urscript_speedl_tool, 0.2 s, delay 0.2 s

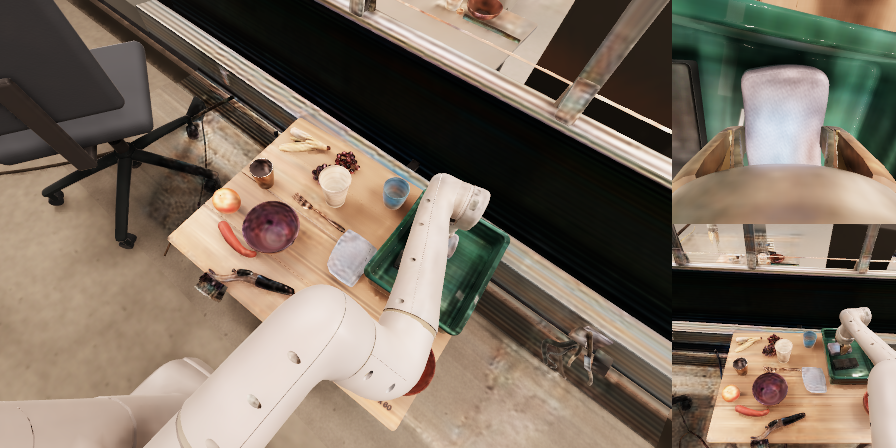R 268 834 382, 8 98 15, 44 -17 88, 86. Camera 876, 0 89 45, 100 0 0

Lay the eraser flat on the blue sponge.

speedl(in_tool([0.035, -0.201, -0.073, -0.02, 0.01, 0.15]), a=5)
rq_move(116)
